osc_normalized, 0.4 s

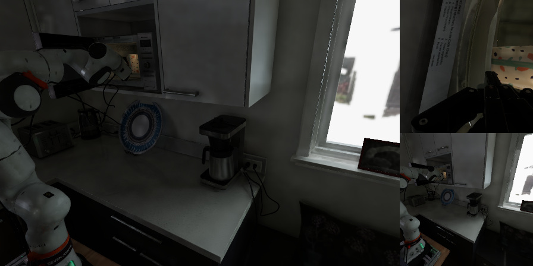R 658 193 603, 84 43 -33, 30 15 94, 1. Camera -235 -739 710, 82 45 -36, 47 -88 -2

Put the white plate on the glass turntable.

[0.005, -0.001, -0.015, -0.011, 0.023, -0.006, 1.00]
